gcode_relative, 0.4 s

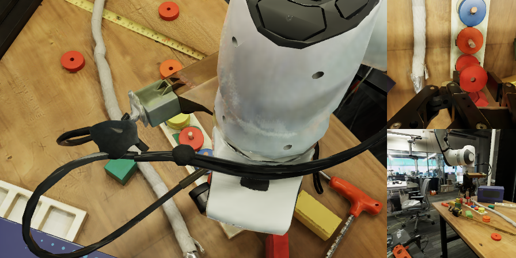R 609 148 70, -1 0 -100, -95 31 1, 35. Camera 777 203 560, -36 -29 -88, -66 75 2

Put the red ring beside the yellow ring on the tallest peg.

G91 G1 X-0.5 Y0.1 Z-9.4 A0.0 B0.0 C0.0 S17.5
